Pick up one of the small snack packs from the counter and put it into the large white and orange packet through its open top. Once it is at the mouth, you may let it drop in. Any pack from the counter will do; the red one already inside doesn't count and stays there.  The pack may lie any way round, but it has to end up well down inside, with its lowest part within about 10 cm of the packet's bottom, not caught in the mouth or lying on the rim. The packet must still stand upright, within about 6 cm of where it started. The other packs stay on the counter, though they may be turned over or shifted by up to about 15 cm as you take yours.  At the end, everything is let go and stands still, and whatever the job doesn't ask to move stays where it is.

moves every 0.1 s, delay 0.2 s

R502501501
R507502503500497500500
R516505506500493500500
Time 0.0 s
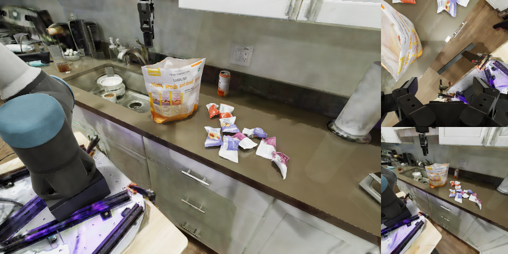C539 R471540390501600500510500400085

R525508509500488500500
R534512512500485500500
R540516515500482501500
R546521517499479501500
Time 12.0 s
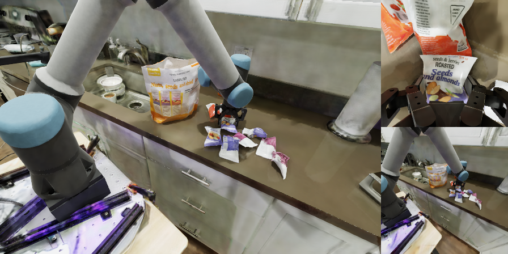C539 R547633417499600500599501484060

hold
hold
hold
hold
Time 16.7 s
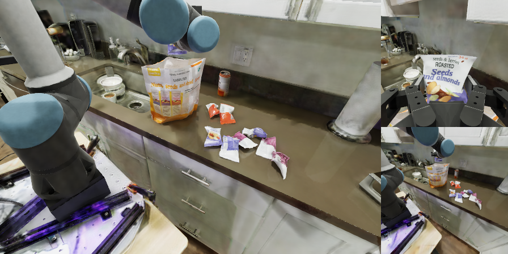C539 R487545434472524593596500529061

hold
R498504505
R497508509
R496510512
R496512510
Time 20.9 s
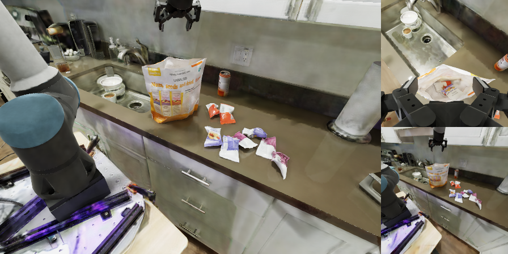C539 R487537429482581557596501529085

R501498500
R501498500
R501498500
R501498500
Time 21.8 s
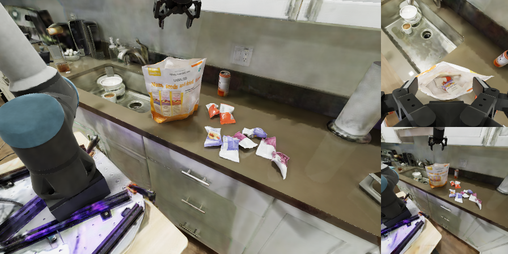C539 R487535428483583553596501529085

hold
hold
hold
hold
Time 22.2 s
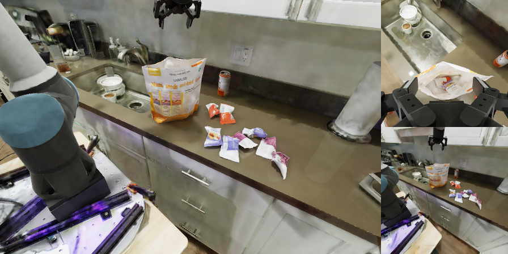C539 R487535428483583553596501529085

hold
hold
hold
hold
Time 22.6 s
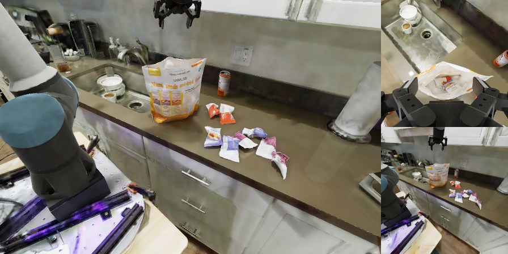C539 R487535428483583553596501529085

done
